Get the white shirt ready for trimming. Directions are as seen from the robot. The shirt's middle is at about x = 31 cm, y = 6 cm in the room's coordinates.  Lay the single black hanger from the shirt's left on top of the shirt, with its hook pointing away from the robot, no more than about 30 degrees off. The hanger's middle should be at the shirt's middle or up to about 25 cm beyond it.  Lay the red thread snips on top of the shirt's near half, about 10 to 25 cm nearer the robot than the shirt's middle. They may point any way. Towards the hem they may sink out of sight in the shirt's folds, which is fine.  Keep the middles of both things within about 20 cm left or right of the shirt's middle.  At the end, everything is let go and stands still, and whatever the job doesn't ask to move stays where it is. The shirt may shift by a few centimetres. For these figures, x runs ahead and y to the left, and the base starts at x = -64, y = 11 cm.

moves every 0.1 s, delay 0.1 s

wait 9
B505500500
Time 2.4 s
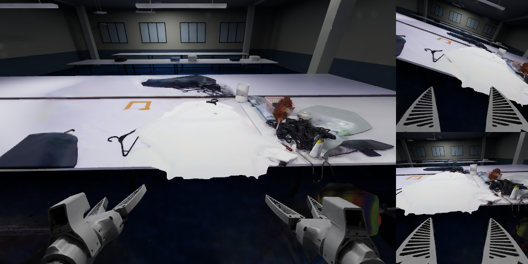C530 R572610333499540592600503499119e551561173 L443606335500537593595470512119e458562173 E500530

B510499500
B515499500
B519499500
B521499500
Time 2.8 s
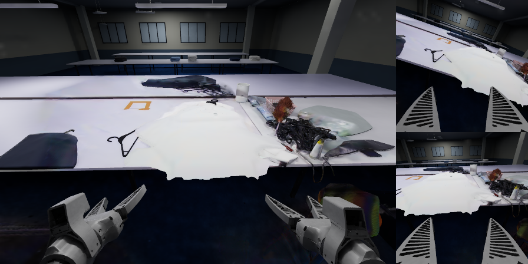C530 R572609333499540592600503499119e551561174 L443606336500537593595470512119e458562173 E500530

B521499500
B522498500
B522498500
B522498499
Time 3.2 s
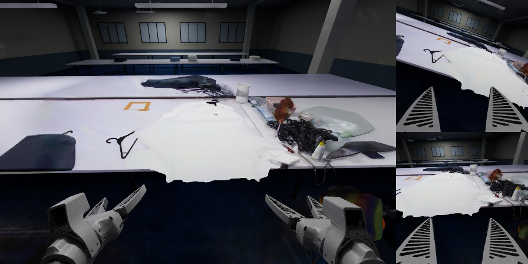C530 R573610336498540592600503501119e554561176 L443606337498537593595470513119e460562175 E500530

B522498500
B522498500
B522498500
B522498500
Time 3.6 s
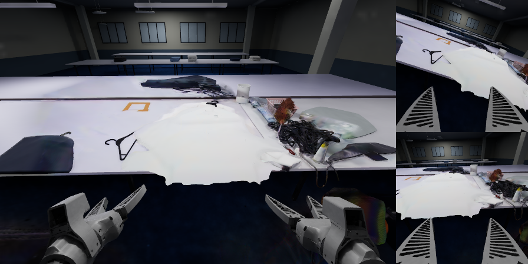C531 R571609337499540592600503500119e551560177 L442605339499537593595470513119e458561176 E500530

B522498500
B522498500
B522497500
B522497500
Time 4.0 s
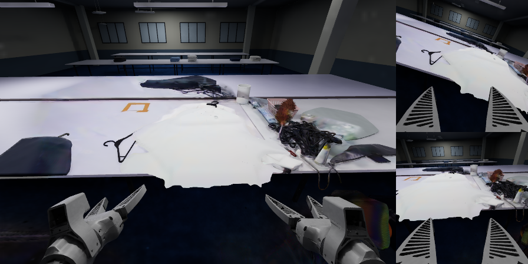C531 R572608332500540592600503499119e551559173 L443604335500537593595470512119e458560172 E500530

B522497500
B522498500
B522498500
B522498500
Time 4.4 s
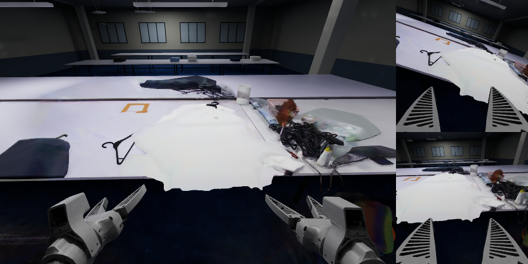C530 R571608336499540592600503500119e551560176 L442604338499537593595470513119e458560175 E500530

B522498500
B522498500
B522498500
B522498500
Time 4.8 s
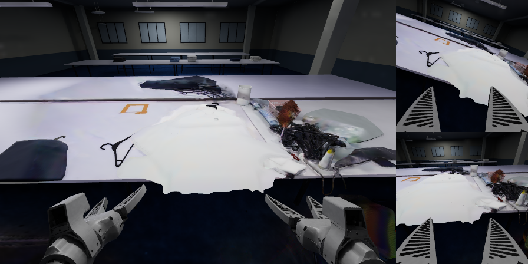C531 R571610334499540592600503500119e551562174 L441606335499537593595470513119e457562173 E500530

B522497500
B522497500
B522497500
B522498500
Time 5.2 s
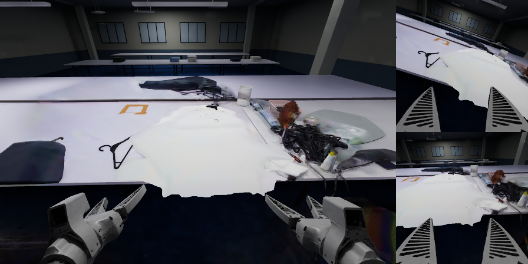C530 R571609336500540592600503499119e550561176 L442605339500537593595470512119e457562176 E500530

B522498500
B522498500
B522498500
B522498500
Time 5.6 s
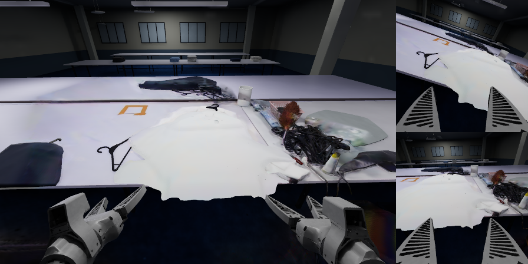C530 R570609333499540592600503499119e549561173 L441605335500537593595470512119e456561173 E500530

B522498500
B522497500
B521497500
B521497500
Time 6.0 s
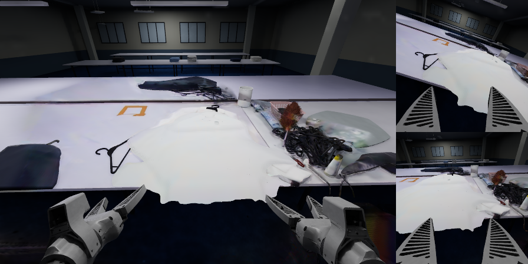C529 R570609338499540592600503500119e550561178 L441605340499537593595470513119e456561177 E500530

B521498500
B522498500
B522498500
B522498500
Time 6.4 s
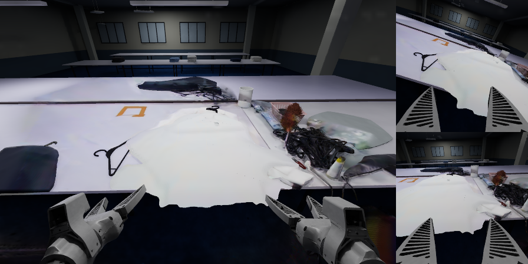C530 R572607334499540592600503500119e552559174 L443603336499537593595470513119e459559173 E500530

B522498500
B522498500
B522498500
B522497500
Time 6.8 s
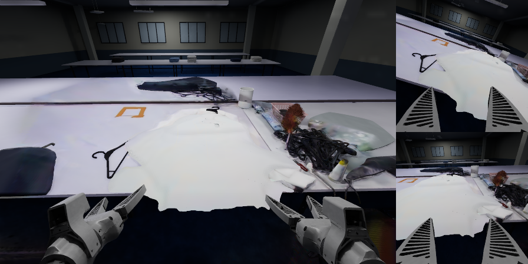C530 R569609336500540592600503499119e547560176 L440605339500537593595470512119e453561176 E500530

B522497500
B522497500
B522498500
B522498500
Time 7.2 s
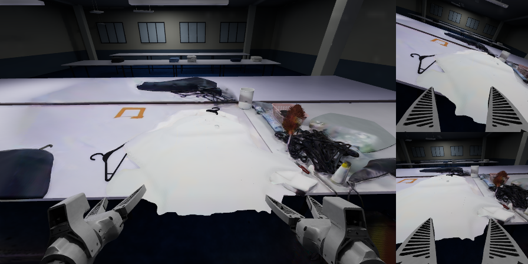C531 R571610335499540592600503500119e552562175 L442606336499537593595470513119e459562174 E500530

B522498500
B522498500
B522498500
B522498500
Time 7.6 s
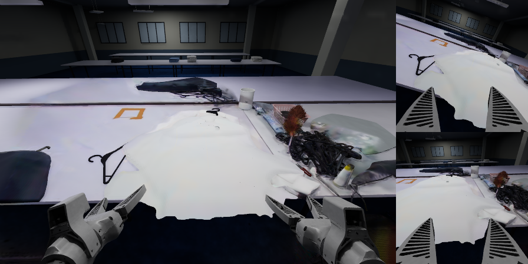C530 R571609333500540592600503499119e550561173 L442606336500537593595470512119e456562173 E500530

B522498500
B522497500
B522497500
B522497500
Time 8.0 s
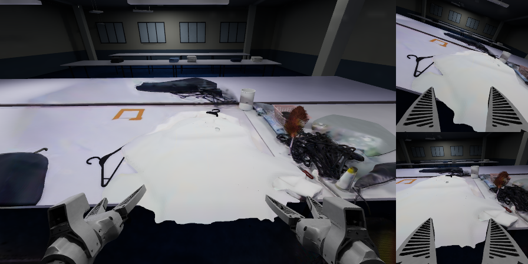C530 R571612332500540592600503499119e550563172 L442608335500537593595470512119e456564172 E500530

B522498500
B522498500
B522498500
B522498500
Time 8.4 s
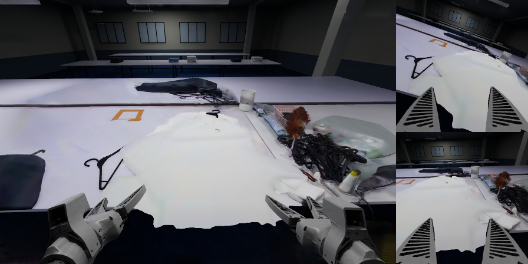C530 R575612333499540592600503500119e555564173 L446608335499537593595470513119e461564172 E500530

B522498500
B522498500
B522498500
B522498500
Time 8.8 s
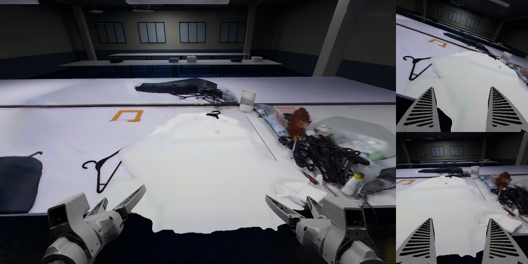C530 R571611334500540592600503499119e550562174 L442607337500537593595470512119e456563174 E500530

B522497500
B522497500
B522497500
B522498500
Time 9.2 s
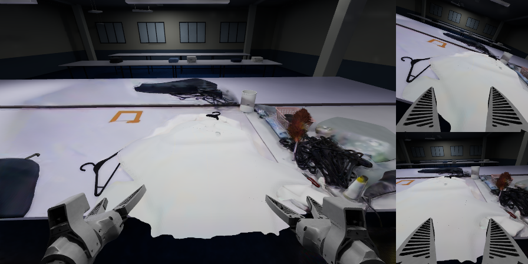C530 R570608333500540592600503498119e548560173 L441605337500537593595470511119e454561174 E500530

B522498500
B522498500
B522498500
B522498500
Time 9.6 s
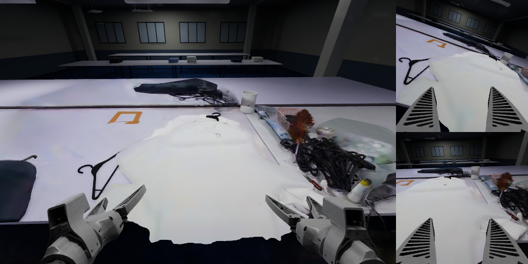C530 R571609334500540592600503499119e550561174 L442605336500537593595470512119e457561174 E500530

B522498500
B522498500
B522497500
B522497500
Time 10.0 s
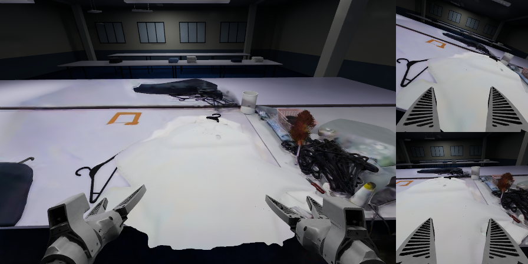C530 R565610336499540592600503499119e545562176 L436606338499537593595470512119e451562175 E500530

B522497500
B522498500
B522498500
B522498500
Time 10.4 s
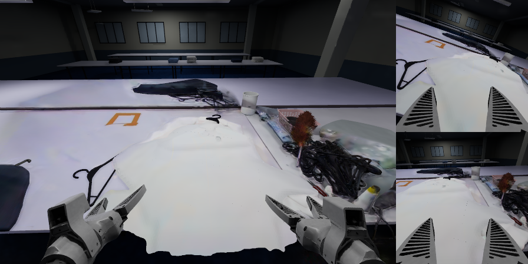C530 R567610331501540592600503498119e544561172 L438606335501537593595470511119e451562172 E500530

B522498500
B522498500
B522498500
B522498500
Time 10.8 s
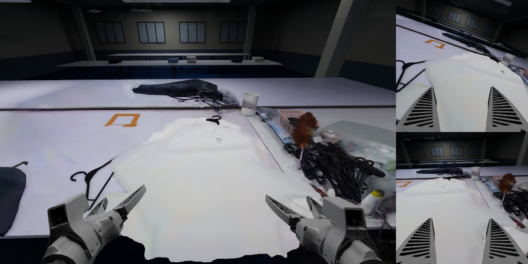C530 R567611334499540592600503499119e546562174 L438607336500537593595470512119e453563173 E500530

B522497500
B522497500
B522497500
B521498500
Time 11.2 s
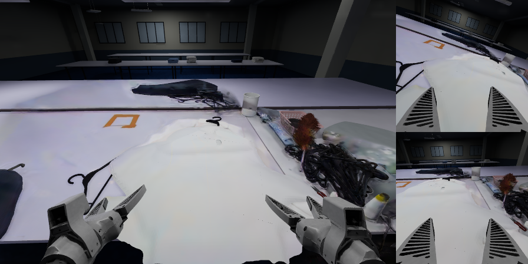C530 R569609333500540592600503499119e547560174 L440605337500537593595470512119e454561174 E500530

B521498500
B521498500
B522498500
B522498500
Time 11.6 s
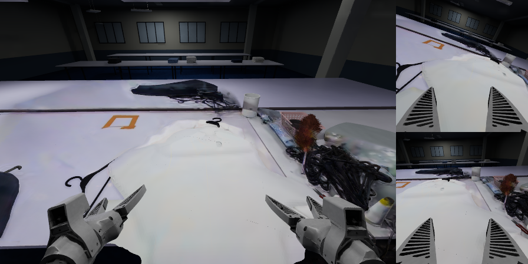C531 R569610334499540592600503500119e549562174 L440606336499537593595470513119e455562173 E500530

B522498500
B522498500
B522497500
B522497500
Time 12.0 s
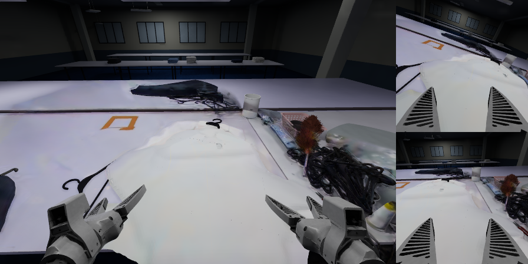C531 R574611332500540592600503498119e551562172 L445607335501537593595470511119e458563173 E500530

B522497500
B522498500
B522498500
B522498500
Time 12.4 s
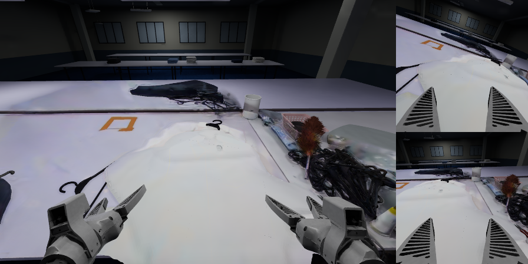C530 R571611333500540592600503499119e550562174 L442607336500537593595470512119e456563173 E500530

B522498500
B522498500
B522498500
B522498500
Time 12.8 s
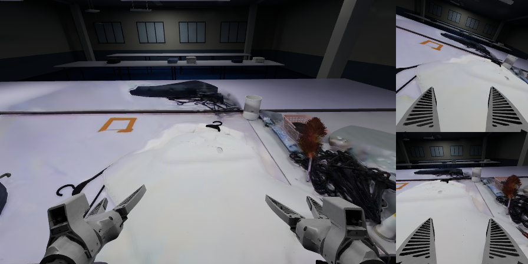C531 R571609332500540592600503498119e549561172 L442606335500537593595470511119e455562172 E500530

B522497500
B522497500
B522497500
B522498500
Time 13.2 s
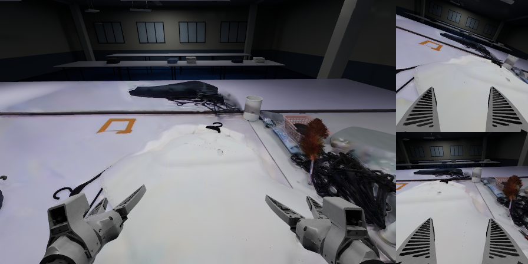C531 R571611333500540592600503499119e550563173 L442607336500537593595470512119e457563173 E500530

B522498500
B522498500
B522498500
B522498500
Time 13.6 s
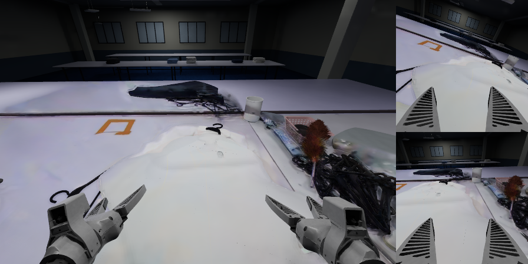C531 R570610334500540592600503499119e549562174 L441606337500537593595470512119e456562174 E500530

B522498500
B522498500
B522497500
B522497500
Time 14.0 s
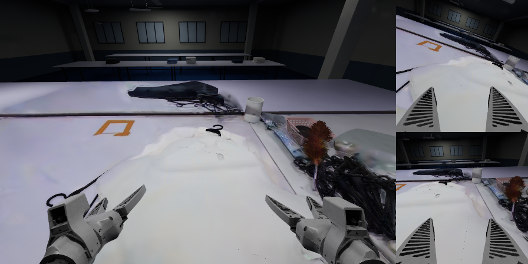C530 R574608334499540592600503500119e553560174 L444604336499537593595470513119e460560174 E500530

B522497500
B522498500
B522498500
B522498500
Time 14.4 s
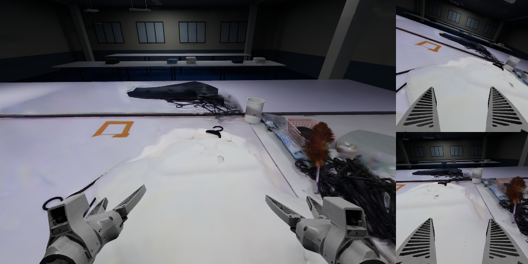C529 R570609334500540592600503499119e549561174 L441605337500537593595470512119e456561174 E500530

B522498500
B522498500
B516498500
B511498500
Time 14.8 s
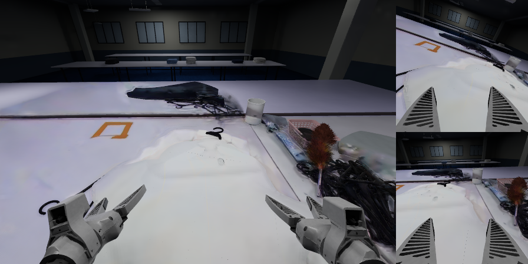C530 R568608333499540592600503500119e549559173 L439604334499537593595470513119e455560172 E500530

B507498500
hold
hold
hold
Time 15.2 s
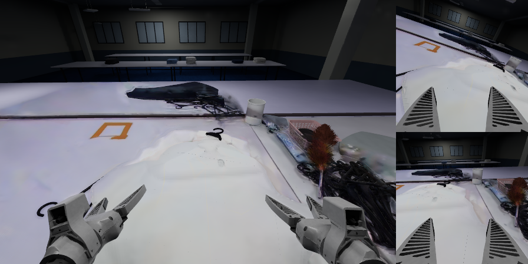C530 R572610335499540592600503500119e552562175 L443606337499537593595470513119e459562174 E500530

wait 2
R508502501498499500500 L492503501498500500500
R515505502495499499500 L485507502496499500500
R529505508492498498495 L470512504491498499490e482535521
R540504512489497498495 L455518505487497499490e474556539
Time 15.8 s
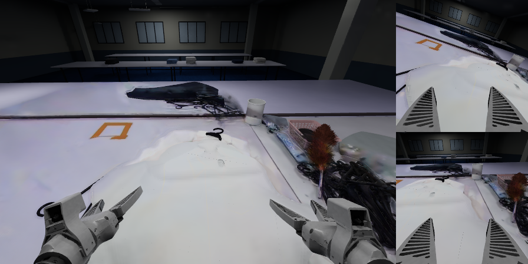C530 R577614333499547588600502501118e556567179 L437609336498542591594471516116e457567178 E500530

R546504514488496499490 L453517509486498501487
R547503517488495499492e574565580 L453515512487498500492
R549504519488495498490e589539578 L450515513487497499487
R551504518487495496493 L440521511484497501492e394500543
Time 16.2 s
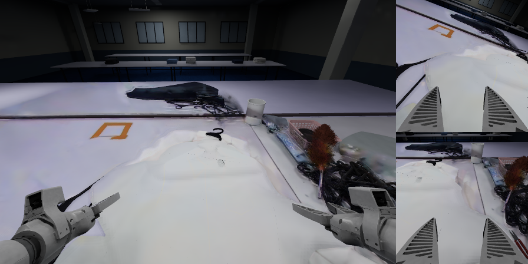C530 R597619334495564576600501506105e577588200 L420617337495558581593473525097e444586195 E500530

R553505516486495496490 L427525507481496502488e383479540
R563508513484495495494e603446536 L416528505478496502492e379458541
R568509512483495494491e587440539 L408526506477495502487e384441544
R562512510483495494494 L408525506477494503492e400431547
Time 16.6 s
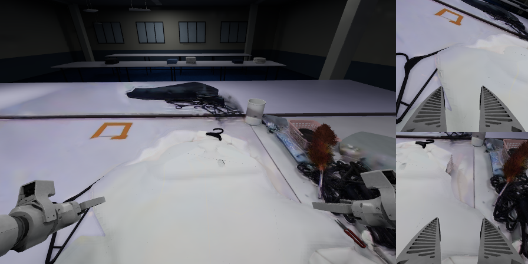C530 R616623339492578562599500512092e612580217 L403626340495572569592476532079e415582206 E500530

R554514507483495496490 L418522506479495503487e424431548
R555515507483495496493e539436539 L431520505482496503492
R546519505484495497491e528442541 L440522505483497502487
R541523505484495496494 L442522507483497501492e470440559
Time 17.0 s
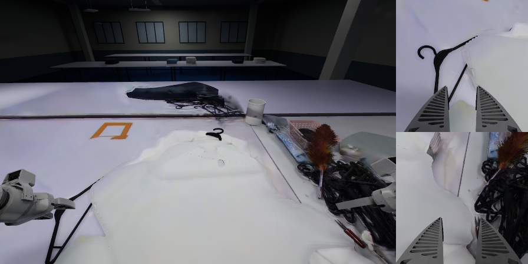C530 R638628342493590543598499518078e631558232 L374637341490589545590488543061e387559225 E500530

R531535504487496497493 L451525510486497501489e479441559
R526540507490497497500 L454528512489497503494
R517537507493498498495 L466527513493498503494
R512528510496498498500 L473518519496497502500
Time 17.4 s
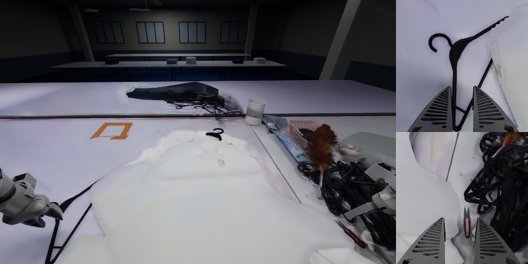C530 R650646340494597523597500523070e635546246 L358653341489596525588498547047e380542247 E500530

R506503527 L483508518
R505491533505499499500 L485495522502498501500
R503489524504500500500 L494498511e501508508
R501485521504500500500 L499496507e501507502
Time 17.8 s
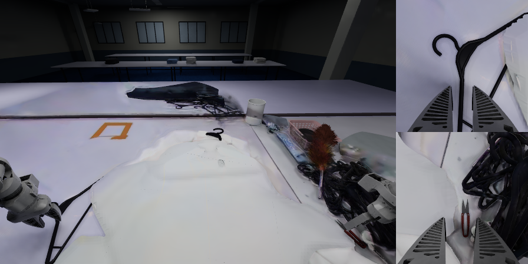C530 R652654340495598519597500524067e635549252 L352659345487597521587500549045e381540258 E500530

R501491511 L500499501
R501495506 L499500499
R500495506
R500495506
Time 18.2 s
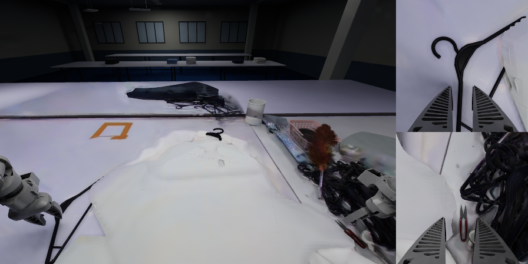C530 R653653343495598521597500524067e635549253 L352658346488597522587500549045e381541258 E500530

R500496504
R500498502
hold
hold
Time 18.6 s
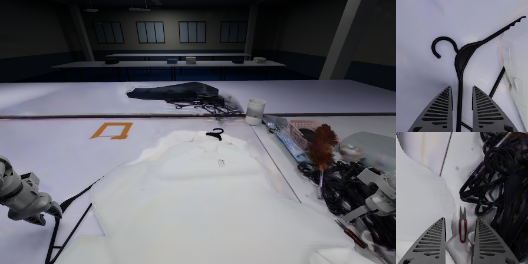C530 R653652344495597522597500524067e635549253 L352658346488597522587500549045e381542258 E500530

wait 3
R501504499500500500495 L500502500
R502508497500500500495 L500504500
R505517496500500500490 L500508500500501500500
R508526493500500500490e494526495 L500511501
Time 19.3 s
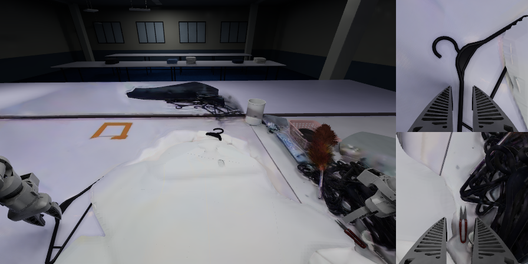C530 R653654343495598521597500525060e634550253 L352659346487597521587501549045e381542259 E500530

R507521500502500500490e492531496 L500512502500501500500
R496521502502501502490 L499512503501501500500
R498519502501501501490 L500511504501501500496
R501516503501501500491 L500512503500501500500
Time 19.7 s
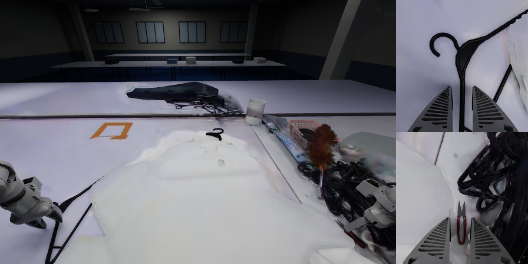C530 R654664341495598521597500525043e632559252 L351664345487597521588501547044e381544260 E500530

R502511505501500500495e492519502 L500510504
R502510504e491520502 L500507505502501499500
R496508503 L500504503501501499492
R498504502 L500503501500500500492
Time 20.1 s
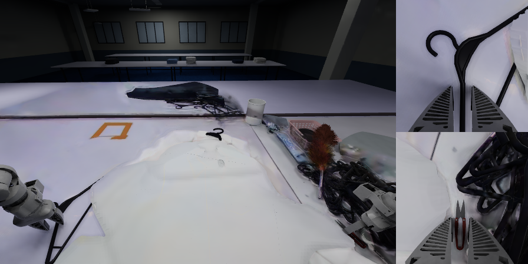C530 R655669341495598521597499526036e630564252 L351668346488597522589501546039e382545261 E500530

R500503500 L501500502501500500492
R501502500 L501501501
R501501501501501500495 L502501502500500499470
R501501501501501500495e497506499 L502500502500500500472
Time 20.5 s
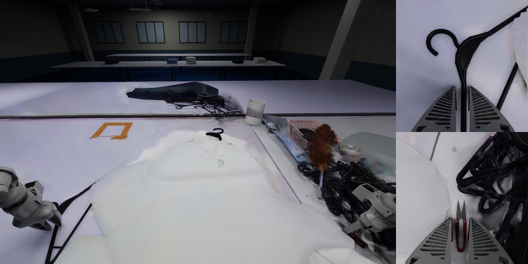C530 R655669342495598521597500525035e629566253 L351669346488597521589501546020e382546261 E500530

R501501499500500500490e497505499 L501499502501500500490
R497504494499500501490 L501501500500500500490
R500502497499500500490 L500501500500500500490
R500502498499500500490
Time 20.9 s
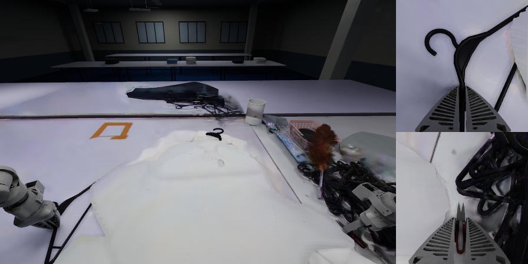C530 R655669342494597522597500525021e629567253 L351669346488597522589501546011e382546262 E500530

R501501499500500500490
R501499501500500500492
R501499501500500500495
R501499501500500500495
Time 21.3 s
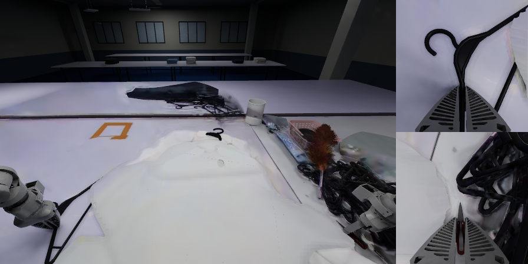C530 R655670342494598521597500525017e629567252 L351669346488597522589501546011e382546262 E500530

R501499501500501500505
hold
R501499502
R501499502
R501499502
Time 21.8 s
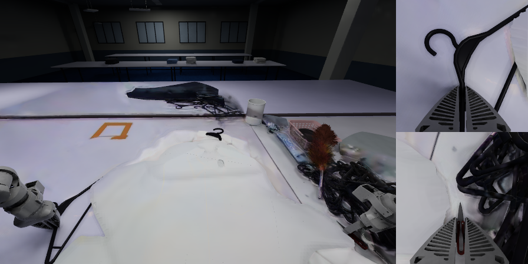C530 R655670341494598521597500525017e629567253 L351669346488597522589501546011e382546262 E500530

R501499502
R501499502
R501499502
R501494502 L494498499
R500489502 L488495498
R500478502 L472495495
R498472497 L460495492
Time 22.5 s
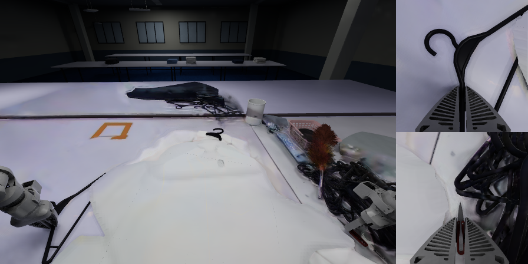C530 R655666343495597522597500524017e629565253 L347668346488597522589501545011e382544262 E500530

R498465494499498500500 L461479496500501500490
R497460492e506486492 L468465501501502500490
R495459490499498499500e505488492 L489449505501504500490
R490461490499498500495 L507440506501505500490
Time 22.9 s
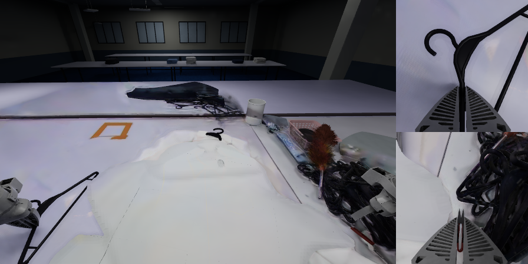C530 R655648345495597524597499525010e632559251 L335660344488597523590501543011e382537266 E500530

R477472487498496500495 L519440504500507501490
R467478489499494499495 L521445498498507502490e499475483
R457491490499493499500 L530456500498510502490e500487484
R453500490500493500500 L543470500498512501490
